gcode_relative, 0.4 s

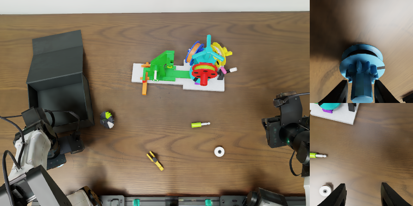R 233 -270 214, 57 11 -81, 19 -98 0, 35. L 153 391 42, -13 23 -96, -90 -45 1, 26. Camera 42 40 915, 33 2 -94, 0 -100 -2

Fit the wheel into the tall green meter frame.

T1 G91 G1 X0.0 Y0.0 Z0.0 A0.0 B0.0 C0.0 S36.0
T2 G91 G1 X1.9 Y1.1 Z3.1 A0.2 B-0.4 C0.3 S0.0
